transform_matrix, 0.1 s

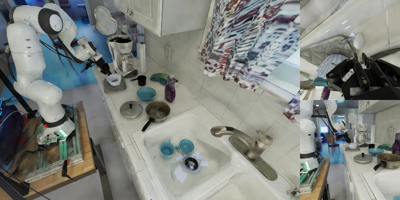R 410 374 40, 41 -22 -88, 48 88 0, 17. Camera 276 -752 739, 31 66 -68, 91 -42 0
matrix: -0.776 0.477 0.412 0.410 0.420 0.879 -0.225 0.374 -0.469 -0.001 -0.883 0.040; gripper: 0.017

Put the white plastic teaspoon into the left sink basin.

matrix: -0.765 0.483 0.426 0.414 0.418 0.875 -0.242 0.372 -0.490 -0.007 -0.872 0.031
